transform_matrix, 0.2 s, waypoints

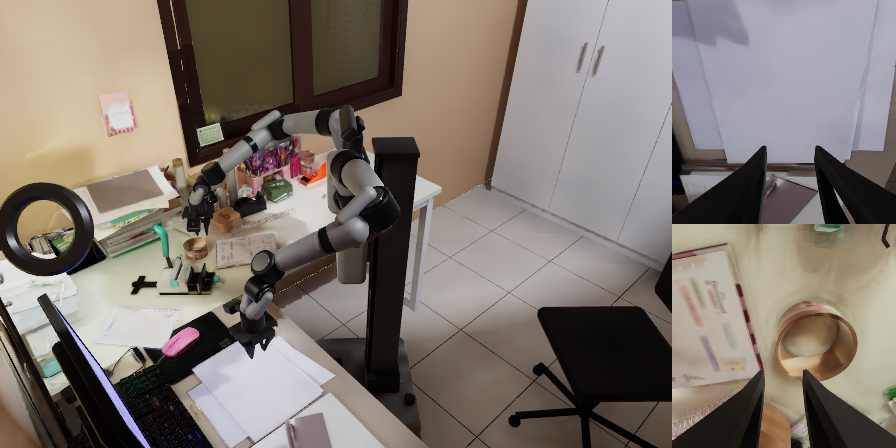R 542 -136 98, 1 0 -100, 100 2 1, 28. L 294 447 140, 0 0 -100, -77 -64 0, 35. Base. Camera 125 1309 1111, -3 -82 -56, -100 4 0
right matrix: -0.020 1.000 0.005 0.542 1.000 0.020 0.000 -0.136 0.000 0.005 -1.000 0.098; gripper: 0.028
left matrix: 0.638 -0.770 0.001 0.294 -0.770 -0.638 -0.003 0.447 0.003 0.001 -1.000 0.140; gripper: 0.035
base: 0.000 0.000 0.000

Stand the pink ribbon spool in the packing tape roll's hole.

right matrix: -0.032 0.999 0.001 0.538 0.999 0.032 -0.009 -0.138 -0.009 0.001 -1.000 0.097; gripper: 0.060
left matrix: 0.638 -0.770 0.002 0.294 -0.770 -0.638 -0.002 0.447 0.003 0.000 -1.000 0.140; gripper: 0.036
